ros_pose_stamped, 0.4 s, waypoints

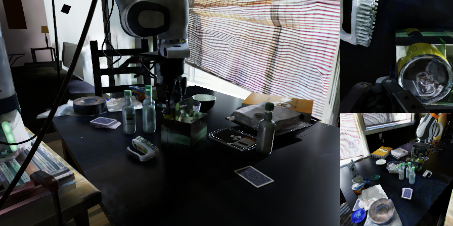R 440 -195 135, -1 0 -100, 98 22 -1, 57. Camera -100 -738 391, 66 68 -33, 72 -70 0
pose: {position: {x: 0.4398, y: -0.1946, z: 0.1354}, orientation: {x: -0.624, y: -0.781, z: 0.002, w: 0.001}}
gripper: {position: 0.0569}

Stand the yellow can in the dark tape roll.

pose: {position: {x: 0.4391, y: -0.1937, z: 0.2435}, orientation: {x: -0.624, y: -0.781, z: 0.002, w: 0.003}}
gripper: {position: 0.0173}
